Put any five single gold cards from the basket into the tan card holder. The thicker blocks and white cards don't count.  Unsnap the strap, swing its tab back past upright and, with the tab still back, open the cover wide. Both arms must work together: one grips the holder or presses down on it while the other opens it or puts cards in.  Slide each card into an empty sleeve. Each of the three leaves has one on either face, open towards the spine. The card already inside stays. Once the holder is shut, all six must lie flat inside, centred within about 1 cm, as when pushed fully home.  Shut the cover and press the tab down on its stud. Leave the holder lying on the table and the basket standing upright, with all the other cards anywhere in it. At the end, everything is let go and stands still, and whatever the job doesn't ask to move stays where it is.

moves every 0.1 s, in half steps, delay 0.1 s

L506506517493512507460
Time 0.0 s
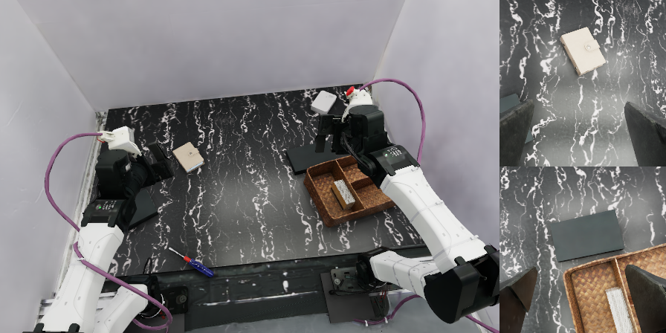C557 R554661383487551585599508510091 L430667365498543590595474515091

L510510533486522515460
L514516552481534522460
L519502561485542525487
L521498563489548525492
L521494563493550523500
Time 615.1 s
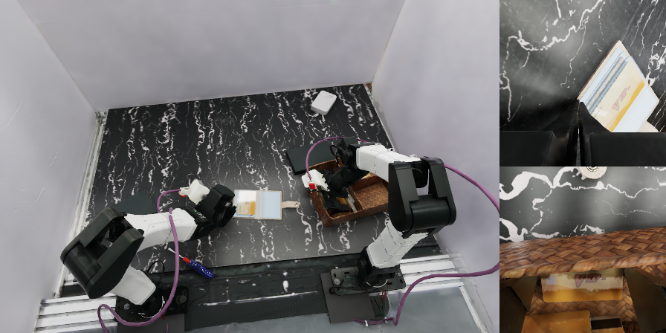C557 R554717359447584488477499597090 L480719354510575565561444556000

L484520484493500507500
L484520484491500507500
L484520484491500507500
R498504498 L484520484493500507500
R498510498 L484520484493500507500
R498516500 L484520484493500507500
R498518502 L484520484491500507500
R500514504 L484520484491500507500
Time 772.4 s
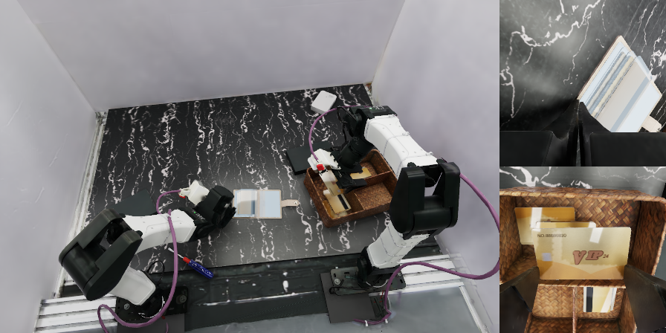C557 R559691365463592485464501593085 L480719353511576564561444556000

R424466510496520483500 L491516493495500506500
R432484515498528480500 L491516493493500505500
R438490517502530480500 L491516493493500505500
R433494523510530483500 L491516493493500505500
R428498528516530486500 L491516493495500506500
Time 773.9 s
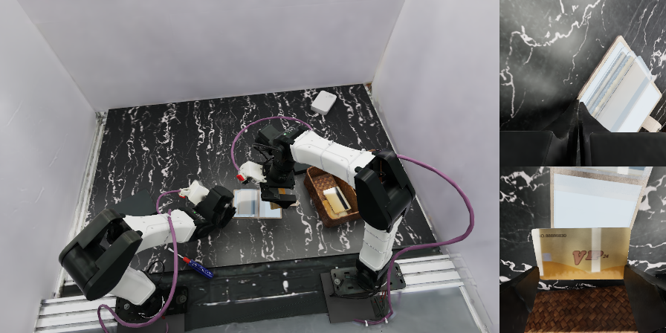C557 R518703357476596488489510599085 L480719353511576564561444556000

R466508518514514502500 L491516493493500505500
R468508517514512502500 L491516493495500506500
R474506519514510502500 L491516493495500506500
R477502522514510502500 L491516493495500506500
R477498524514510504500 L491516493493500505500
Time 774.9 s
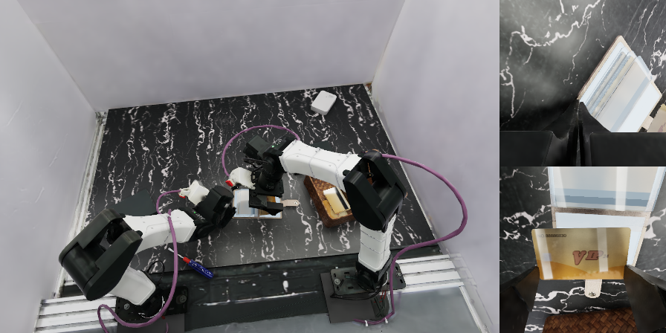C557 R511709355475596491496508600085 L480719353511576564561444556000

R491488527514504502500 L491516493493500505500
R491484527514504504500 L491516493493500505500
R493484527514504504500 L491516493493500505500
R493484525512504503500 L491516493495500506500
R493484523512504503500 L491516493495500506500
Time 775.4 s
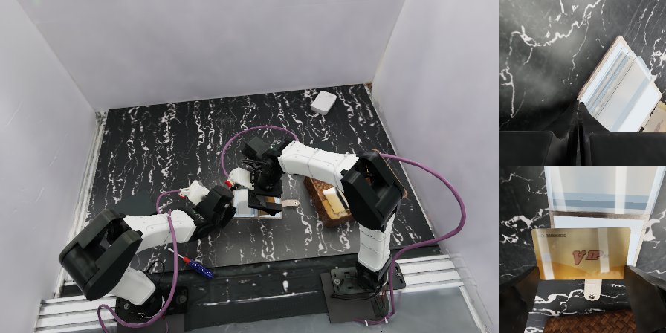C557 R510710355476597492497507600085 L480719353511576564561444556000

R494486519510502503500 L493516493495500506500
R494486515508502503500 L491516493493500505500
R495486511506502503500 L491516493493500505500
R493486507 L491516493493500505500
R493486507 L491516493495500506500
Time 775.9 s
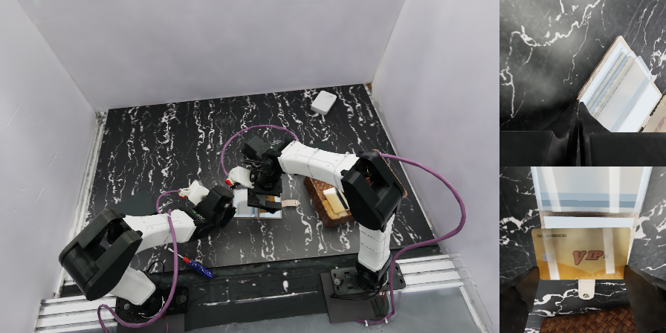C557 R510710357476597496499504600085 L480719353511576564561444556000

R493486505 L491516493495500506500
R496490502 L491516493495500506500
R500494500 L491516493493500505500
R500496498 L491516493493500505500
R500496498 L491516493493500505500
L493516493495500506500
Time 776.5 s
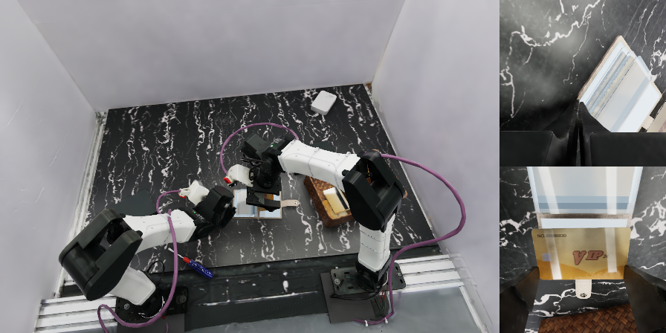C557 R509708358475597498499502600085 L480719353511576564561444556000

L493516493495500506500
L491516493495500506500
L491516493493500505500
L490516495493500505500
R498508498498500496500 L491516493493500505500
R496512500497502492500 L491516493495500506500
R494516499497502488500 L493516493495500508500
R492524497496502483500 L491516493495500506500
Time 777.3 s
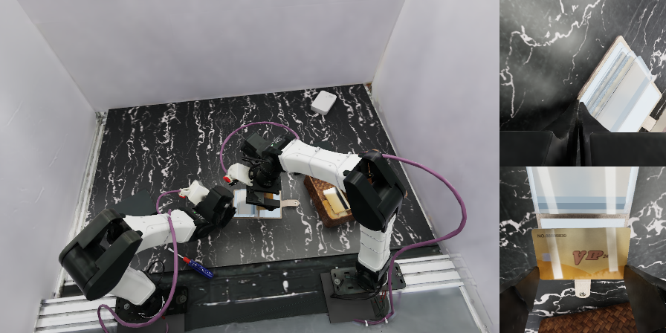C557 R508707359474597499500501600085 L480719353511576564561444556000

R497538494494502477500 L491516493493500505500
R503546490493504475500 L489516495493500505500
R507540491492504479500 L491516493493500505500
R511532491494502483500 L491516493495500506500
R511526491495502487500 L493516493495500508500
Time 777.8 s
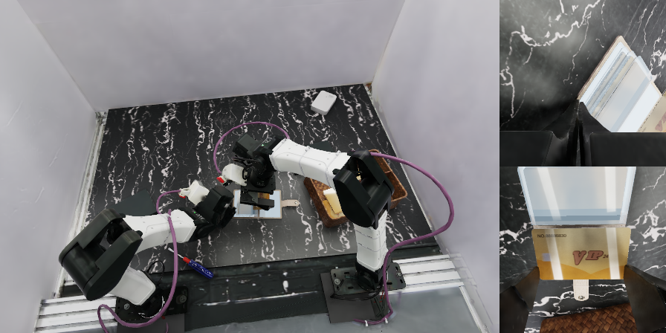C557 R506708359480598499501501600085 L480719353511576564561444556000

R509524493495500489500 L491516493495500508500
R509524493495500489500 L491516493493500505500
R507524491495498489500 L490516495493500505500
R507522493495498489500 L490516495493500505500
R505516494497498494500 L491516493495500506500
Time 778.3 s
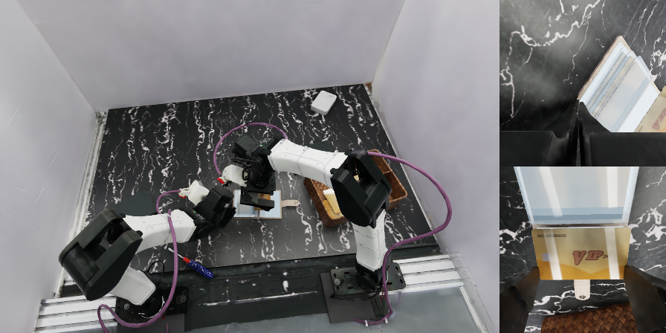C557 R507711358484599498502503600085 L480719353511576564561444556000

R502506498 L493516493495500508500
L491516493495500508500
L491516493493500505500
L490516495493500505500
L490516495493500505500
L491516493495500506500
R500500502 L491516493495500506500
R500504502500502500500 L491516493495500508500
R500508504 L491516493495500506500
R497510506 L491516493493500505500
R498510504 L490516495493500505500
R497510506 L491516493493500505500
R497510506 L491516493495500506500
R497510506 L491516493495500508500
R498510504 L491516493495500508500
R498510504 L491516493493500505500
R497508506 L490516495493500505500
R497506506 L490516495493500505500
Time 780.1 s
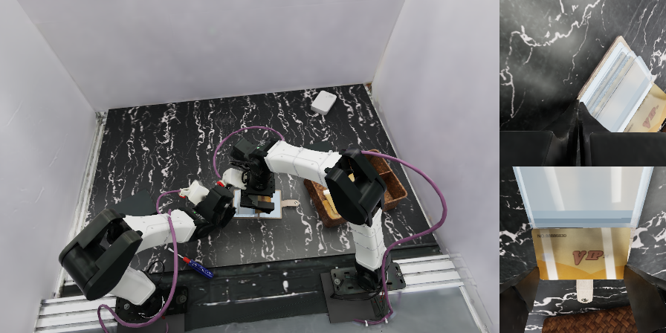C557 R507713358486599496501504600085 L480719353511576564561444556000

R498502504 L491516493495500506500
R500500504 L491516493495500508500
L491516493495500508500
L491516493493500505500
L490516495493500505500
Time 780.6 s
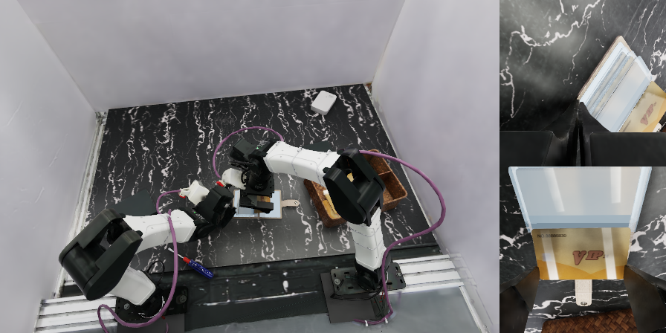C557 R507713358485599497502503600085 L480719353511576564561444556000

L490516495493500505500
R500500498 L491516493495500506500
R500502498 L491516493495500508500
R500504498 L491516493495500508500
R500508498 L491516493493500505500
R500508498 L490516495493500505500
R502506498 L490516495493500505500
R504506496 L491516493495500506500
R504508496 L491516493495500508500
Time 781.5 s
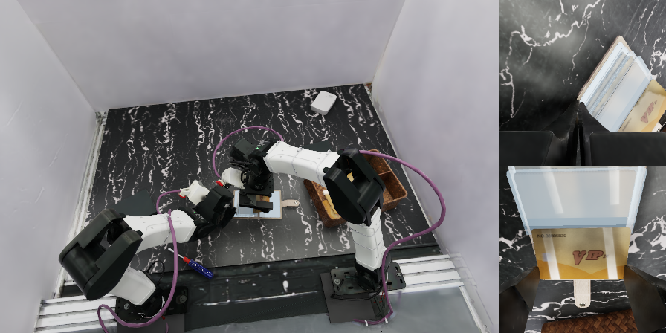C557 R506713359484599498502503600085 L480719353511576564561444556000

R504508496 L491516493495500508500
R504506496 L491516493495500506500
R504506496 L490516495493500505500
R504506496 L489516495493500505500
R504506496 L491516493493500505500
R504506496 L493516493495500508500
R504504496 L491516493495500508500
R504502498 L491516493495500508500
R504502498 L490516495493500505500
R502502498 L489516495493500505500
L490516495495500506500
L491516493495500506500
L491516493495500508500
R500500498 L491516493495500506500
R498502498 L491516493493500505500
R494500497 L490516495493500505500
R492502497 L491516493495500506500
R490500499 L491516493495500506500
R488502499 L491516493495500506500
R484502498 L490516495495500506500
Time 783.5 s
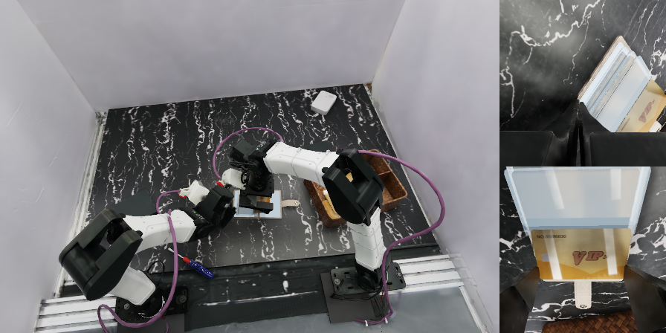C557 R507715359485599497503503600085 L480719353511576564561444556000

R480498498 L491516493493500505500
R476496499 L491516493493500505500
R470494499 L491516493495500506500
R472492499 L491516493495500506500
R474490499 L491516493495500506500
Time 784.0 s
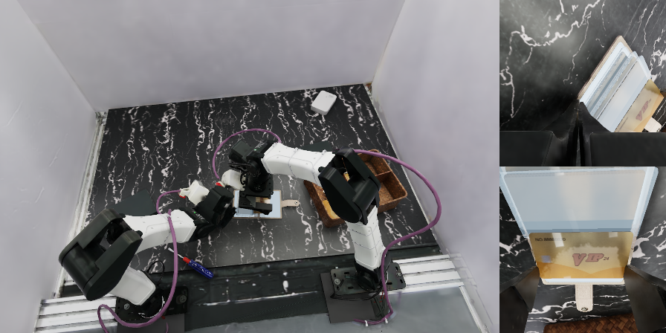C557 R506716359487599496504504600085 L480719353511576564561444556000

R474488499501498506500 L491516493493500505500
R476488499501498506500 L491516493493500505500
R476488499501498506500 L491516493493500505500
R478488500501498506500 L491516493495500506500
R482488500501498506500 L491516493495500508500
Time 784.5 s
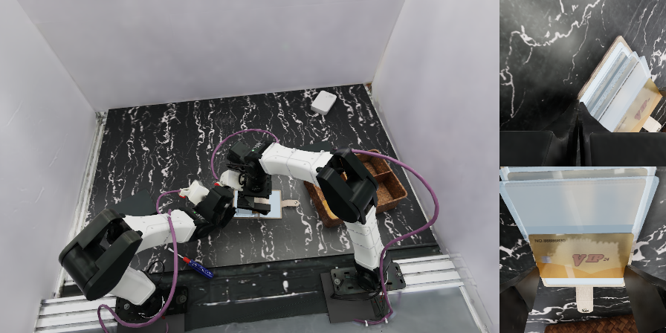C557 R505716358487599497503504600085 L480719353511576564561444556000

R490490501 L491516493495500508500
R496492502 L491516493493500505500
R496494502 L490516495493500505500
R498494502 L490516495493500505500
R498494502 L491516493495500506500
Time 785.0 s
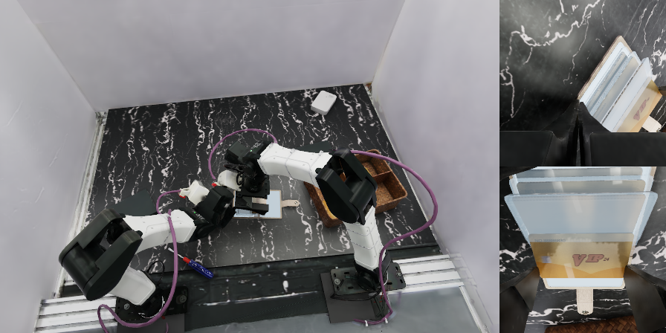C557 R503715358486599497503504600085 L480719353511576564561444556000

R498496502 L491516493495500508500
R500496502 L491516493495500508500
R500496504 L491516493493500505500
R500496504 L490516495493500505500
R500496504 L490516495493500505500
R500496504 L491516493495500506500
R500496502 L491516493495500508500
R496496504503500510500 L491516493495500508500
R491494505502500518500 L491516493495500506500
R489496505502498522500 L490516495493500505500
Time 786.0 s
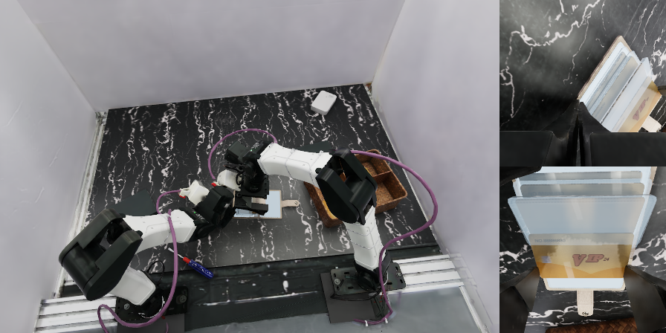C557 R502715358484599497502504600085 L480719353511576564561444556000

R492496501500498522500 L490516495493500505500
R490500501500498522500 L491516493495500506500
R488502499500496522500 L491516493495500508500
R492504497500496516500 L491516493495500508500
R496502498501496510500 L490516495493500505500
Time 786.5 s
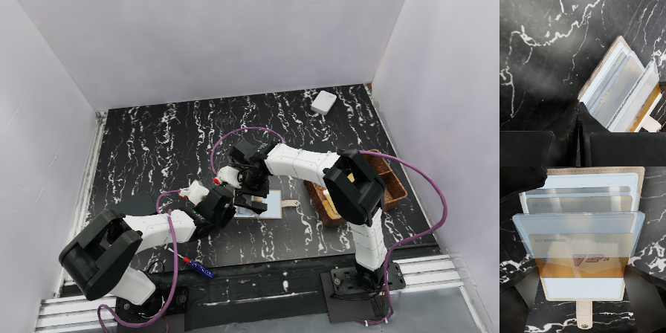C557 R500714359472596497503504600085 L480719353511576564561444556000

R500502498501496506500 L489516495493500505500
R506504497 L490516495495500506500
R508504497 L491516493495500508500
R510504497 L491516493495500508500
R508504497 L491516493495500506500
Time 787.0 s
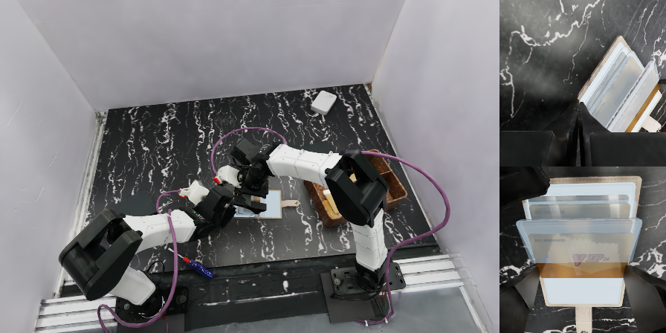C557 R499714359468595497502504600085 L480719353511576564561444556000

R506502499 L490516495493500505500
R504504498 L489516495493500505500
L491516493495500506500
L491516493495500508500
L491516493495500508500
